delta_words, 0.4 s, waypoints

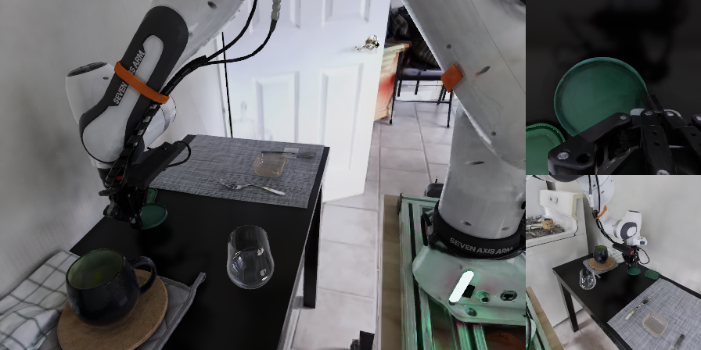R -306 500 598, 1 100 0, -30 0 -95, 2. Camera 542, -3 54 84, 100 5 0

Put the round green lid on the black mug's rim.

R right 5 up 130 near 131 cw 1 tipright 1 close 2
